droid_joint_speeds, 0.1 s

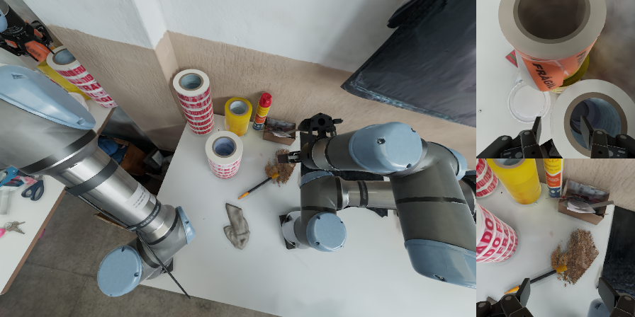R joints -17 -29 -132 -102 71 72, 249 -247 270, 34 0 -94, 0 -100 0, 87. L joints -59 -125 -55 -71 93 -9, 765 621 312, 26 22 -94, 64 -77 0, 55. Camera 77 7 751, 37 -12 -92, -15 -99 7

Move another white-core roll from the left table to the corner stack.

[0.00, 0.00, 0.00, 0.00, 0.00, 0.00, 0.00, 0.00, -0.02, -0.34, 0.36, 0.00, 0.00, 0.38]
